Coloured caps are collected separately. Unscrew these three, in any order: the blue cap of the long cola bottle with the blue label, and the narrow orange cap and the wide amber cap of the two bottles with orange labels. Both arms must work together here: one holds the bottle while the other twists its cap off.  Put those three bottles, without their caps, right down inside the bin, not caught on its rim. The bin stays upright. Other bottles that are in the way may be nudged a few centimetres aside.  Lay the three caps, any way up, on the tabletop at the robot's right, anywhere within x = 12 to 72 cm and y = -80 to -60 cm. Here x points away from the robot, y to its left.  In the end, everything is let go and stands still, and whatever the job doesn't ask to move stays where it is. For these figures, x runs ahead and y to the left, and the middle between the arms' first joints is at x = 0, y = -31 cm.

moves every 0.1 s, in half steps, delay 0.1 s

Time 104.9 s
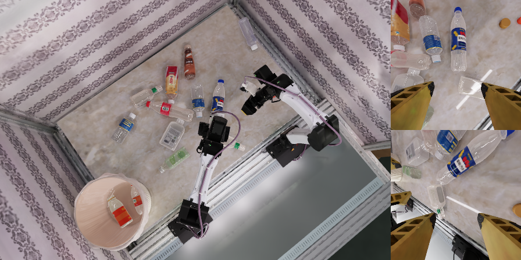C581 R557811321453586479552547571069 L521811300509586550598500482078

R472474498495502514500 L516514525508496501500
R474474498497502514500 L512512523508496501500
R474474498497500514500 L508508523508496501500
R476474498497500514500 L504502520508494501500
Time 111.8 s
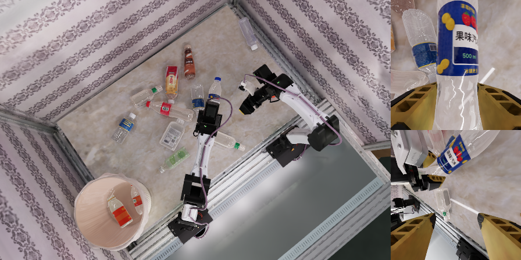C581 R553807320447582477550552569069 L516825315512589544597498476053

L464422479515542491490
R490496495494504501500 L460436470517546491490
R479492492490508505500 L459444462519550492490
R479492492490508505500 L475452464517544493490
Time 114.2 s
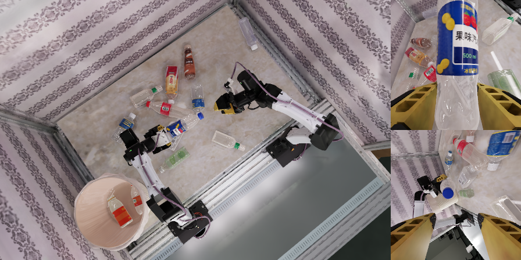C581 R523790311419549467552586500069 L467812291560562550547524415053

R481496482479502506500 L527498484497504486490
R481500482479500506500 L527498484497504486490
R481498482481500506500 L523498486497502488490
R485498483486498505500 L519498492499502490490
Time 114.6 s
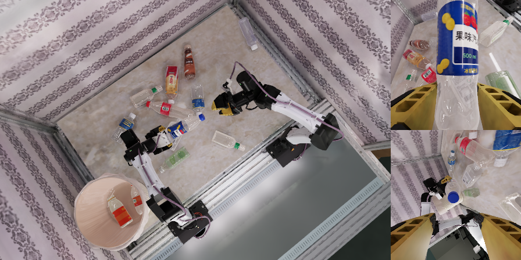C581 R520788311417545467550586491069 L469813290563560549546522414053

R489504483490496503500 L512496495
R495508486492496503500 L506494499
R497510486494494501500 L502496500
R497512486494494501500
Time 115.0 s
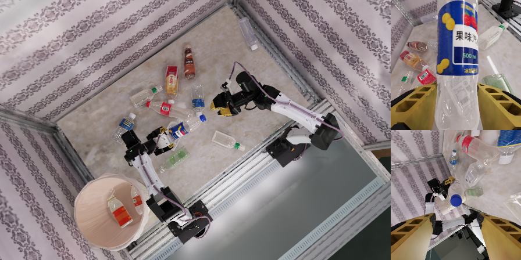C581 R519786310416543467549586488069 L470813289565558549547520414053

R497512486496494502500
R499512488496494502500
R499508492
R498502498
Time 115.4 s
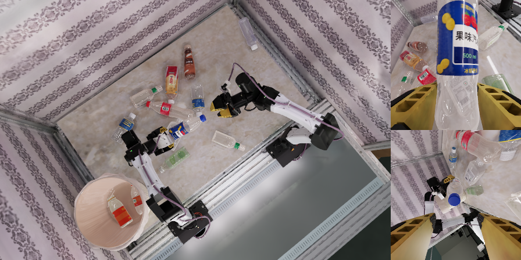C581 R519788309416542464549586487069 L470813289566558549547520414053

hold
R498504500
R500506502
R500506502
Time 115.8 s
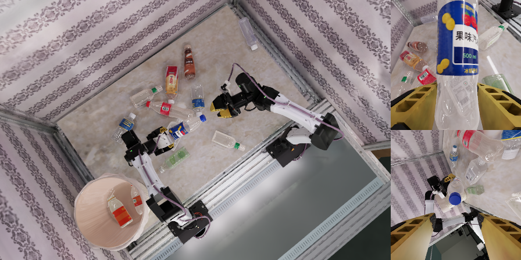C581 R518787308416541463548587487069 L470813289566558549547520414053

R500506502
R500506502
R500506502
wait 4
R480504494500500496500
R463508489499500494500
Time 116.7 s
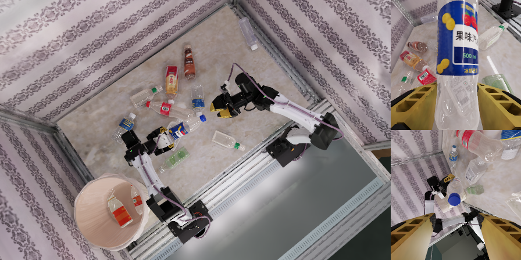C581 R518788308417541463548587487069 L470813289566558549547520414053

R461504489
R458494498
R461482507508508505500
R459480508509508507500
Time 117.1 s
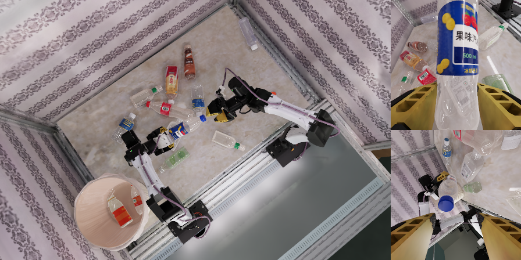C581 R514793304420544458554583485069 L470813289566558549547520414053

R463482509507508507500
R465482511507508507500
R469482511507508507500
R469482511508508505500
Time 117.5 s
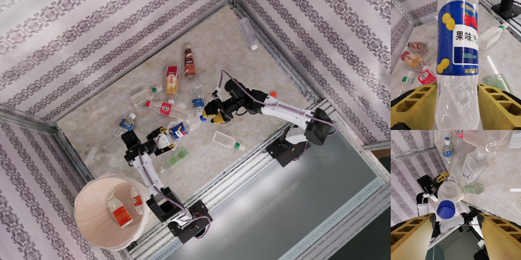C581 R511794303420544459553583485069 L470812289565558549547520414053

R469482509508508505500
R471482512508508505500
R477478514507508507500
R481474516507508507500
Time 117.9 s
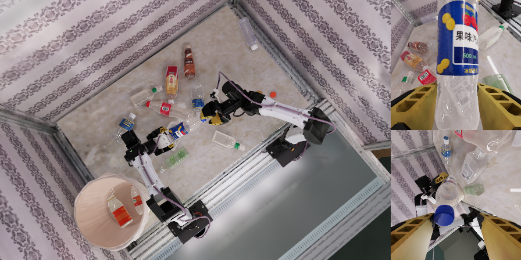C581 R509796302421545459554583485069 L470812289565558549547520414053

R482472517507506507500
R485474515507506507500
R485474515507506507500
R487478511505506506500
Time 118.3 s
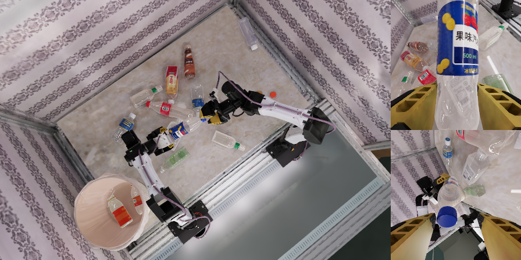C581 R508794303420544460553584486069 L470812289565558549547520414053

R491486507504504504500
R496492504
R498494502
hold
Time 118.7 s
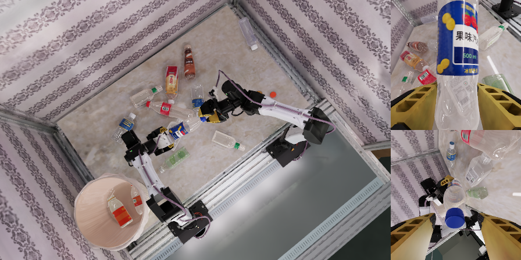C581 R506793304418543463551585486069 L470812289565558549547520414053

hold
hold
hold
R502500498500500500460
R502500498500500500460
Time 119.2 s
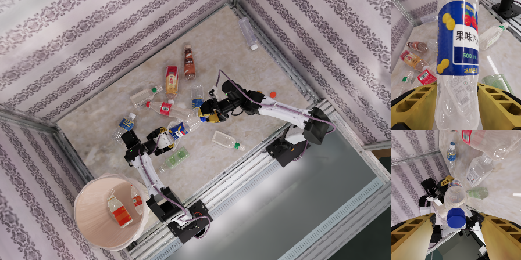C581 R506792304418543463551585486060 L470812289565558549547520414053

R502500498500500500460
R502500498500500500469
R502500500500500500471
R502500500500500500471
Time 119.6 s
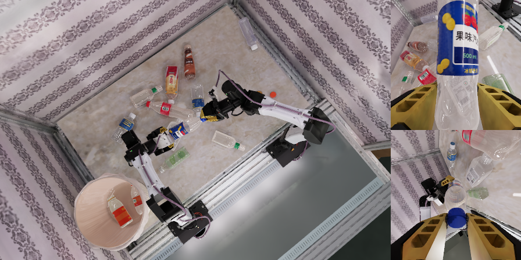C581 R506792304418543463551585486029 L470812289565558549547520414053

R502500500500500500472
R502500500537482515490
R502500500575462533490
R502500500608446548490
R502500498626436555490
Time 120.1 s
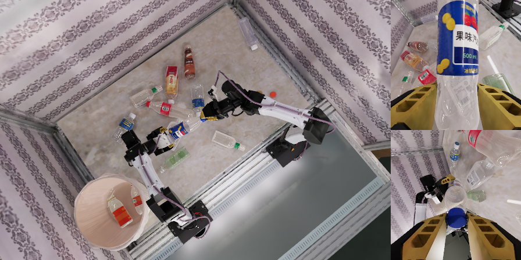C581 R506792304418543463545589505029 L470812289565558549547520414053

R504498500633432560490
R504498500637432560490
R506498501637430560490
R506498501639430560490
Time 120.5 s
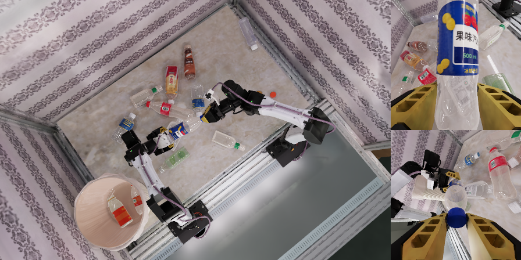C581 R506793304417543463509574566029 L470813289565558549547520414053

R506496501639430562490
R508496501639430562490
R508496501639430562490
R508496501639430562490 L504496500
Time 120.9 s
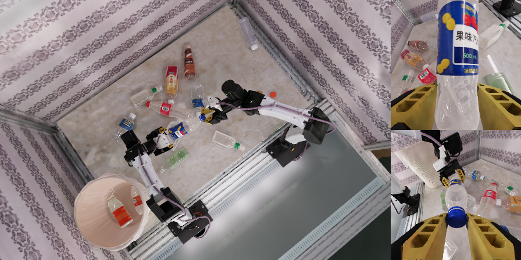C581 R506793304417543464468516593029 L470813289564559549547520414053

R514492501600448545490 L504496500
R520490504564466528490 L506496501
R522490504533482515490 L506496501
R524490502516488505490 L506498501
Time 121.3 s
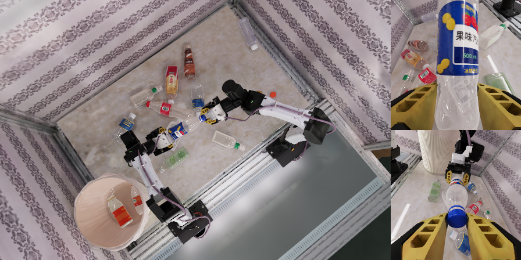C581 R506792304417542464448465578029 L470813289565558549547520414053

R528492504506494501490
R532492507
R532490507
R528492504
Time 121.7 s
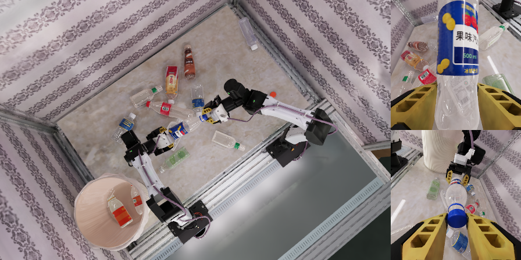C581 R508791306416542465448459575029 L470812289565558549547520414053

R522496496496494498490
R519496494496494498490
R517496493494494497490
R517494493494494497490
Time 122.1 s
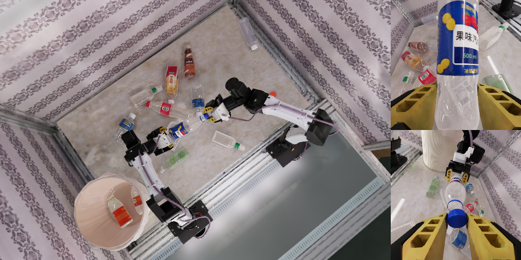C581 R509791306416543465448459575029 L470812289565558549547520414053

R517494493494496497490
R512494495496496500490
R508494495
R504498496
